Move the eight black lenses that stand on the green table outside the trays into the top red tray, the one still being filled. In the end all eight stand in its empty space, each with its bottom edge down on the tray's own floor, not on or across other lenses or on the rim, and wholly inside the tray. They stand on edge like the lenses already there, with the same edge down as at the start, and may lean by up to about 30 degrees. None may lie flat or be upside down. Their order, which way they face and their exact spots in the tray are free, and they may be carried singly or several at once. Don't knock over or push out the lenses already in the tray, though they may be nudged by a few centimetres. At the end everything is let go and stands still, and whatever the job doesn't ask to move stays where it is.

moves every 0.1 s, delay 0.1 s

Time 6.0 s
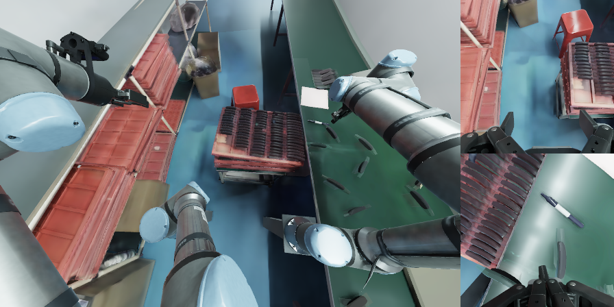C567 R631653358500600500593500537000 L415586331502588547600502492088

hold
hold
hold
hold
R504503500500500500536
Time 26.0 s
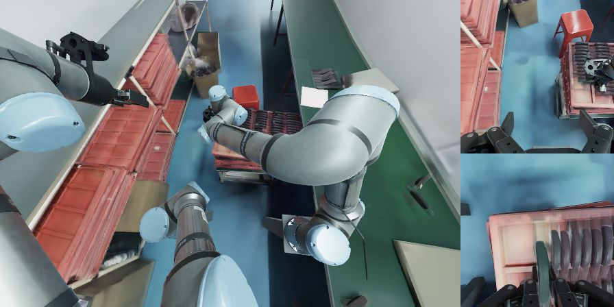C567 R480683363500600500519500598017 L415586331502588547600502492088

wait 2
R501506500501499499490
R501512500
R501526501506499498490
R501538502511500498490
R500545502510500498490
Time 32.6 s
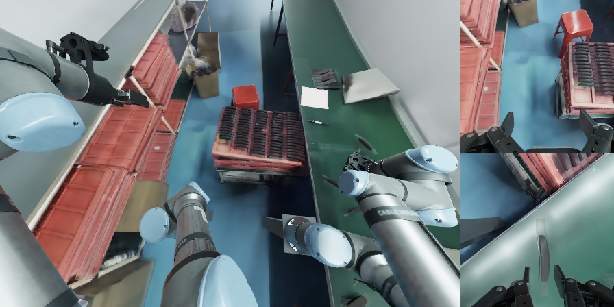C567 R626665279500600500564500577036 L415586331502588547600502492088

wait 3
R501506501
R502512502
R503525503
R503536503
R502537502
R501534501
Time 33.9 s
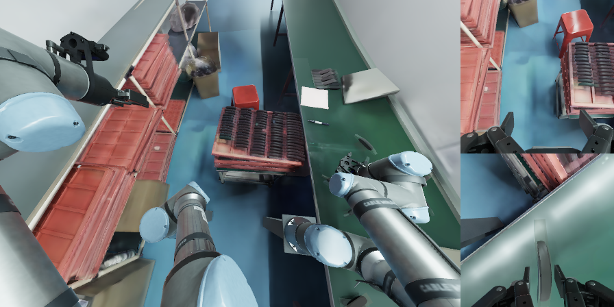C567 R626677280500600500564500577036 L415586331502588547600502492088

R500502500500499500464
R500501500500499500464
R500501500500499500464
hold
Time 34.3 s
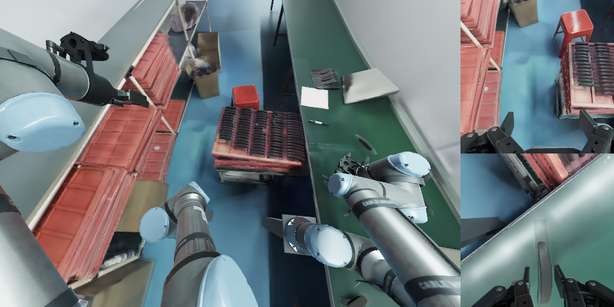C567 R626678280500600500564500577024 L415586331502588547600502492088

R500500500500500500476
R500500500500500500483
R500500500500500500483
R500492500500500500483
R500484500
R500463500
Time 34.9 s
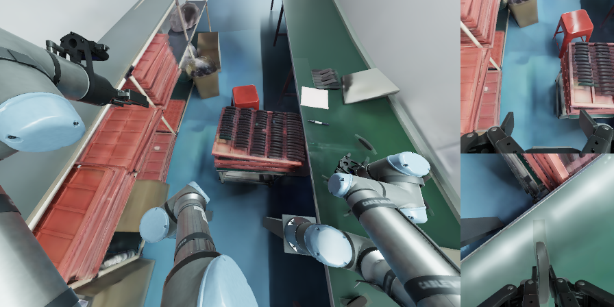C567 R626677279500600500563500577017 L415586331502588547600502492088

R501444501
R496423507
R492407513
R474423534
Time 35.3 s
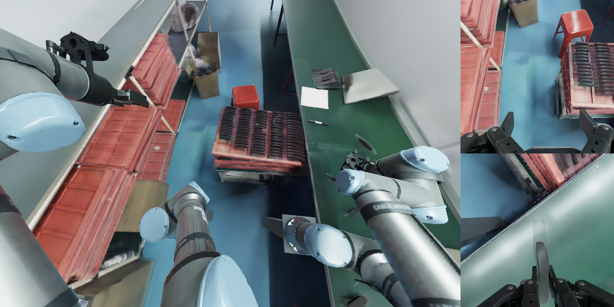C567 R626663280500600500563500577017 L415586331502588547600502492088

R457444554500498500490
R436471563500496500490
R420492567500494500490
R408506565500492500490
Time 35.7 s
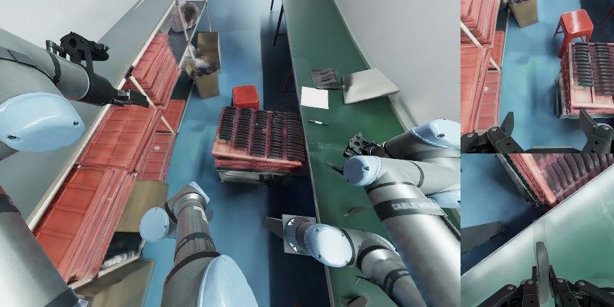C567 R615651293500600500562500579017 L415586331502588547600502492088

R400514561500490500490
R395517558501489500490
R393519555501488500490
R391519553501487500490
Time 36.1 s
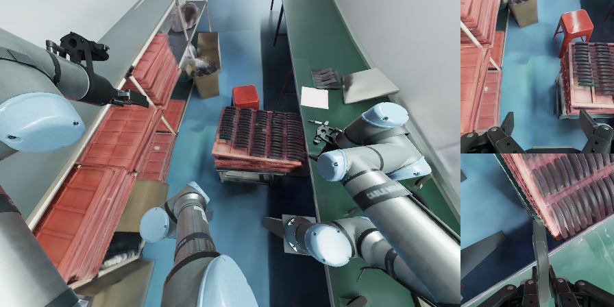C567 R591655307500600500555500584017 L415586331502588547600502492088

R390520551500486500490
R389520551500485500490
R389520550500485500490
R389520550500485500490
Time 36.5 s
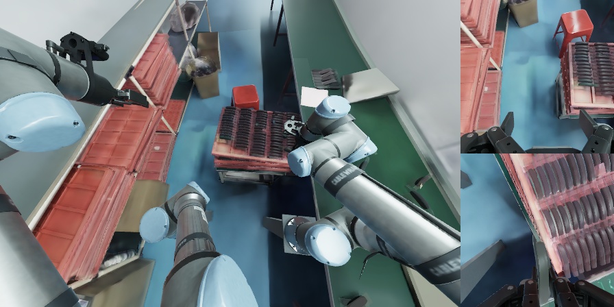C567 R565659320500600500544500590017 L415586331502588547600502492088

R388520550500485500490
R388521550500485500490
R388521550501486500490
R388521550501487500490
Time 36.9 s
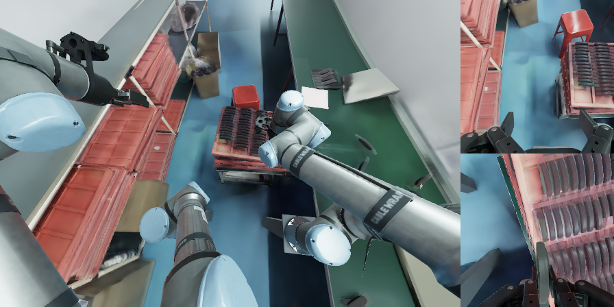C567 R539664332500600500533500594017 L415586331502588547600502492088

R389521550501488500490
R389522549500489500490
R389523549500490500490
R394526547500492500490
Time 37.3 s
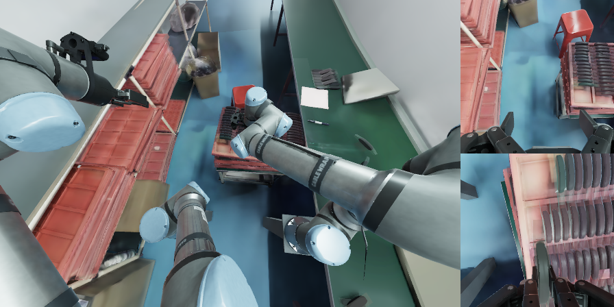C567 R512670344500600500523500597017 L415586331502588547600502492088

R399528545500494500490
R413530538500496500490
R426532533
R446530523
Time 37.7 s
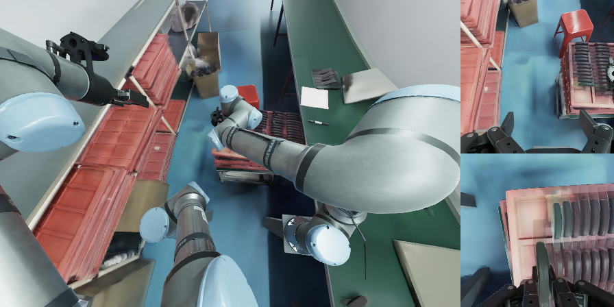C567 R489676354500600500518500598017 L415586331502588547600502492088

R463527516
R477519510
R487512506
R492506503
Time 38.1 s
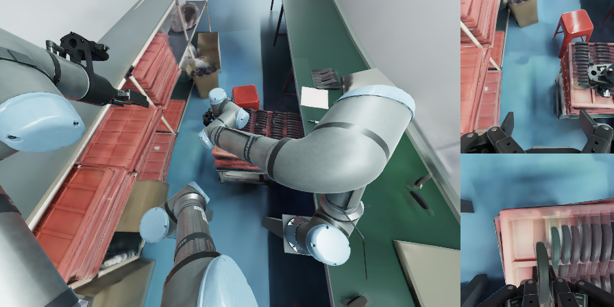C567 R481683357500600500518500598017 L415586331502588547600502492088

R495503501
R497501501
R498500500
hold
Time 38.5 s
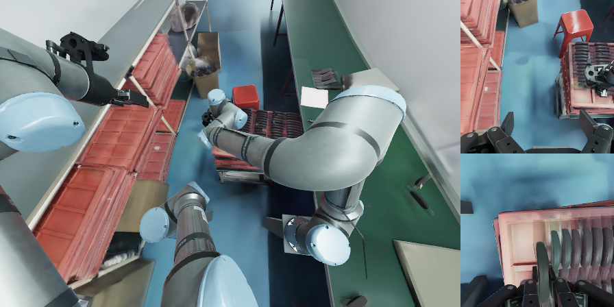C567 R480684358500600500518500598017 L415586331502588547600502492088

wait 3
R501505500501500500490
R501511501502500500490
R501526501506500499490
R501540502510500498490
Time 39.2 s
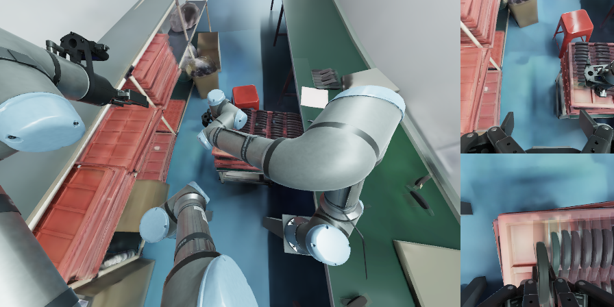C567 R480685358500600502518498598017 L415586331502588547600502492088

R501547502509500498490
R501550502507500498490
R502543501504500499490
R502536500
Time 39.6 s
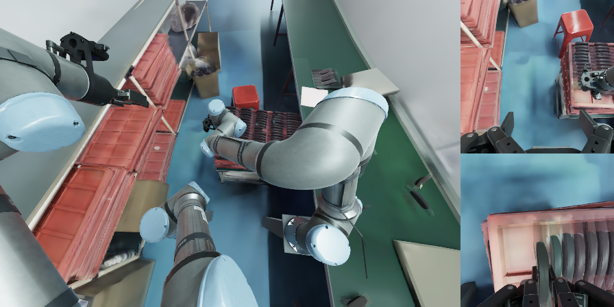C567 R479695359501600509518491598017 L415586331502588547600502492088

R502529503
R503525505
R503518505
R503512505
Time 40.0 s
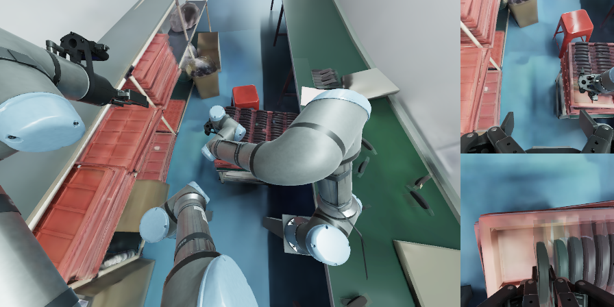C567 R480702359501600509518491598017 L415586331502588547600502492088

R502507504500500500514
R501504502500500500506
R501502501500500500506
R501501501500500500506
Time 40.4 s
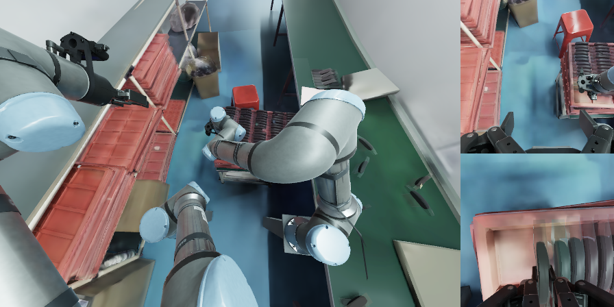C567 R480704360501600509518491598020 L415586331502588547600502492088

hold
hold
hold
hold
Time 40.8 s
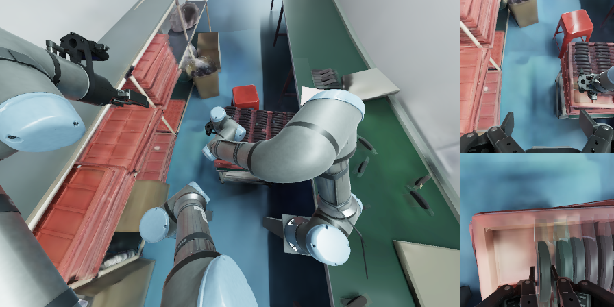C567 R480704360501600509518491598022 L415586331502588547600502492088

R500494499
R500489499
R500480498
R499472497
R502456494
R506442492
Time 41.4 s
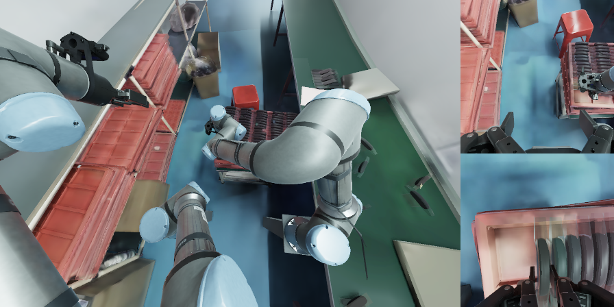C567 R480699360502600509518491598022 L415586331502588547600502492088

R525429484500499500513
R543420478500498500513
R568427471500495499513
R586435466500493499513
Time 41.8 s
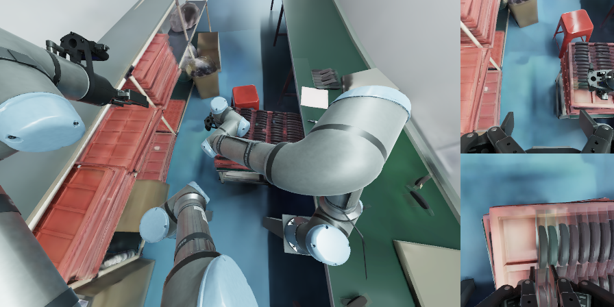C567 R487682356501600509517490598032 L415586331502588547600502492088

R600451463499489499500
R609463461499486499500
R614474461498483500500
R617480460498481500500
